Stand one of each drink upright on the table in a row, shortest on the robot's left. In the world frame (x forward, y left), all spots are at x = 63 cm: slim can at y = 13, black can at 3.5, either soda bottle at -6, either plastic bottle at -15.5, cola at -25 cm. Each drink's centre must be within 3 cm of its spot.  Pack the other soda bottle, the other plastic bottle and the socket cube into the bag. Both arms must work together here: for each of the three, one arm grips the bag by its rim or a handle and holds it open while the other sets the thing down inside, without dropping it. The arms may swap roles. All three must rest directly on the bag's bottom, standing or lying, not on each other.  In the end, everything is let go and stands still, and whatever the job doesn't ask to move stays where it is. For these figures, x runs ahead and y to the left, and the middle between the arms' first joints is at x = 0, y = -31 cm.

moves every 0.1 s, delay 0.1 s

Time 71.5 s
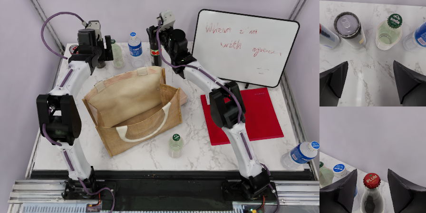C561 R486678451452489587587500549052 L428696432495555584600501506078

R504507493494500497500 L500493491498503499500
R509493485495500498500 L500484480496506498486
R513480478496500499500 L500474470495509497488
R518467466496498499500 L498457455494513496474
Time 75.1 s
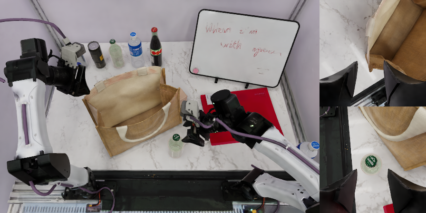C561 R512688331416553511513500599052 L428668366542577548585486449044

R499502498
R499498500
hold
R499498501
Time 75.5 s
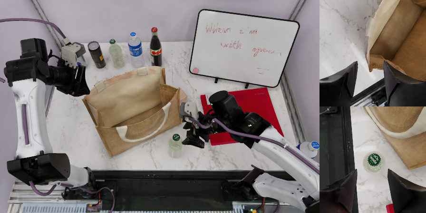C561 R512690330416554509512502599052 L428668366542577548585486449044

R499498501
R499498501
R500498502
R500498502
R500498502
R500498502
R497502503 L500504503
R495506504 L501509505500501500500
R489512505 L503517508
R484518505 L505522510501502501500
R482522505 L505522511502502501500
R482521507 L506519510504502501500
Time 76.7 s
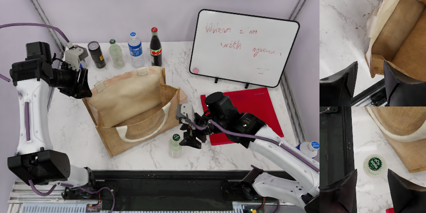C561 R509693329417555506509502600052 L429675367543579544584483449044

R485515508501503502500 L505512509505501502500
R487510508502504503500 L504507507506500502500
R491505507502504502492 L503498505506500502492
R494502505501504502492 L501493504506499502492
